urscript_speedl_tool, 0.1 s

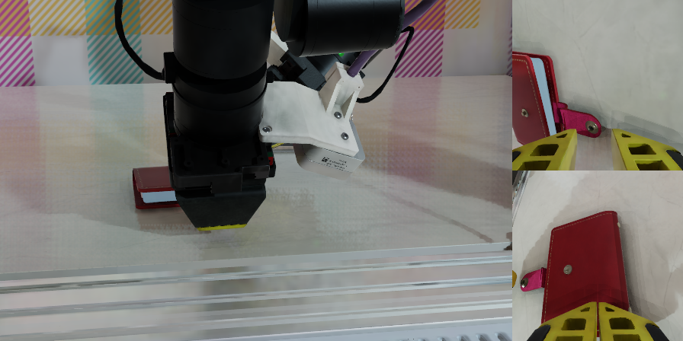R -15 166 601, -70 59 -41, -19 40 90, 0. L -31 173 483, -7 85 52, 15 52 -84, 22. Camera 197, 0 30 95, 100 0 0

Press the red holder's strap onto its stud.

speedl(in_tool([-0.011, 0.006, 0.009, 0.01, 0.03, 0.00]), a=5) # right
rq_move(255) # right
speedl(in_tool([-0.006, 0.000, 0.008, 0.00, 0.00, 0.00]), a=5) # left
rq_move(195) # left
